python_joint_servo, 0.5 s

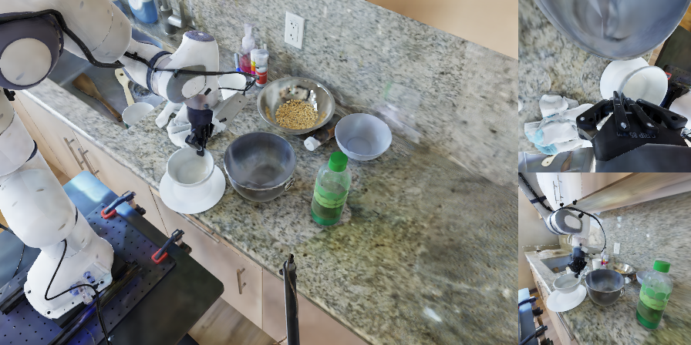R joints -12 2 9 -144 -5 135 -105, 407 -37 263, -20 -5 -98, -95 -25 20, 8. Camera -66 -632 1181, 45 37 -81, 63 -78 -1
arm.servo_j([-0.218, 0.043, 0.150, -2.518, -0.094, 2.359, -1.838])
arm.gripper.move(0.008)

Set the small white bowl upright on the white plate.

arm.servo_j([-0.217, 0.135, 0.148, -2.537, -0.128, 2.464, -1.805])
arm.gripper.move(0.000)
